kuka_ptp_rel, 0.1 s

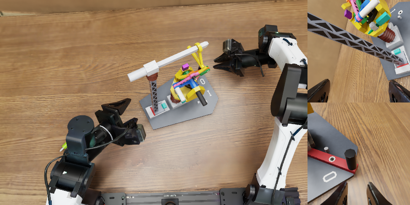R joints -11 137 101 -59 -60 -93, 458 -184 62, 13 86 -50, 99 -16 -1, 22. L joints -15 41 27 -12 22 67, 251 113 204, 70 -59 -41, -61 -19 -77, 65. Camera 34 27 900, 33 2 -94, -4 -100 -4

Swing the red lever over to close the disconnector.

R: GRIP(21.6)
L: PTP_REL {A1 2.71, A2 2.07, A3 -0.99, A4 0.56, A5 3.24, A6 -0.66}
L: GRIP(65.8)
